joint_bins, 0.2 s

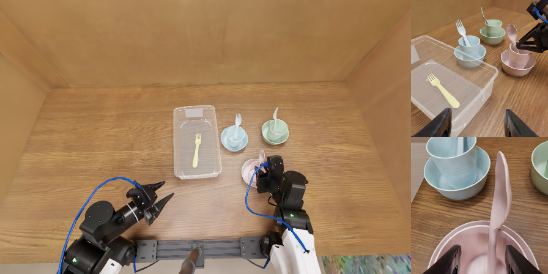R joints -11 44 15 -9 -20 -9, 266 -243 103, 79 18 -59, 17 -98 -7, 35. L joints -24 19 25 -25 25 8, 174 88 223, 60 -74 -31, -78 -63 0, 42. Camera 67 -33 814, 43 0 -90, -3 -100 -1

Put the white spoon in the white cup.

128 124 129 125 128 128 99 128 128 128 128 128 128 116
